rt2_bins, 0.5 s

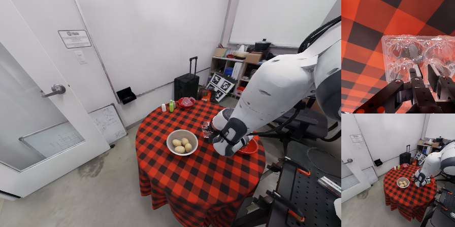R 575 -113 44, 34 -38 -86, 74 68 0, 16. Camera 364 440 643, 59 -51 -63, -68 -73 -5

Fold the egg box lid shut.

0 128 128 129 128 128 128 255
